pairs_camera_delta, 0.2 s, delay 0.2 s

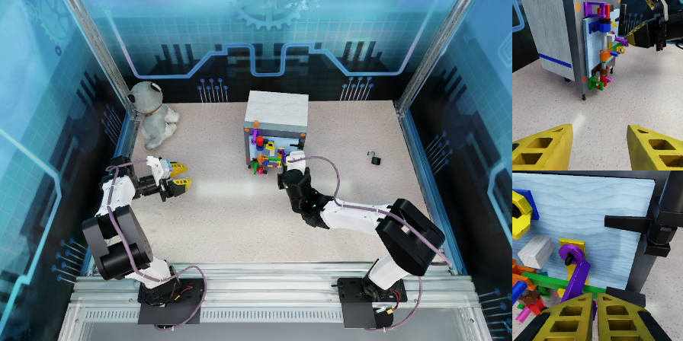R 107 -21 973, -10 -64 76, 99 -11 4, 0. L -215 16 918, 88 -26 39, 43 77 -47, 40. Camera 984, -1 -51 -86

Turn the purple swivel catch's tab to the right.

R: position x=-10 y=+12 z=+14 rotation rx=+0.2 ry=-0.9 rz=-1.9 | L: position x=+0 y=+0 z=+0 rotation rx=+0.0 ry=+0.0 rz=+0.1 grip=+1
